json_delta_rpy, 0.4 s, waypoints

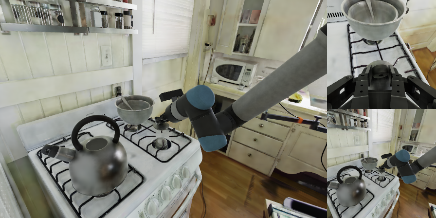R 611 -205 165, 60 -45 -66, -56 -83 4, 29. Camera 386 372 519, 32 -84 -43, -92 -38 5

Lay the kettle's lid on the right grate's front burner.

{"arm": {"position": {"x": 9.9, "y": -41.8, "z": -53.8}, "rotation": {"roll": 0.3, "pitch": 0.7, "yaw": 0.0}, "grip": 0.00}}
